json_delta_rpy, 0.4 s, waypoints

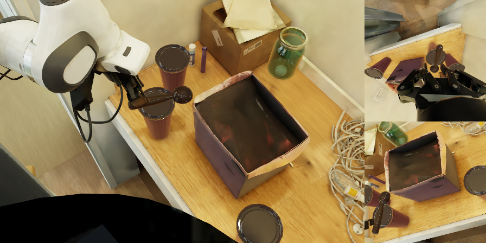R 458 284 267, 29 1 -96, -5 100 -1, 48. Camera 428 -200 958, 13 48 -87, 96 -27 0

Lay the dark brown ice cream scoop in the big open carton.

{"arm": {"position": {"x": 18.7, "y": 31.8, "z": -66.7}, "rotation": {"roll": 0.0, "pitch": 6.8, "yaw": -3.1}}}
